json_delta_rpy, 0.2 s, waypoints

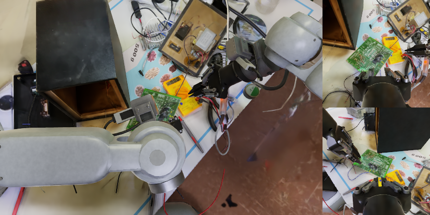R 505 -86 124, -1 57 -82, 100 4 2, 9. L 428 -10 109, 41 -9 -91, 26 -94 21, 32. Camera 252 8 754, 33 -1 -94, -4 -100 0

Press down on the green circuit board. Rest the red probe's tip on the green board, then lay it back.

{"right": {"position": {"x": 0.4, "y": 11.2, "z": -5.5}, "rotation": {"roll": -0.2, "pitch": 0.5, "yaw": 1.4}}, "left": {"position": {"x": 0.0, "y": -13.4, "z": -6.0}, "rotation": {"roll": -0.3, "pitch": 0.9, "yaw": 1.5}}}
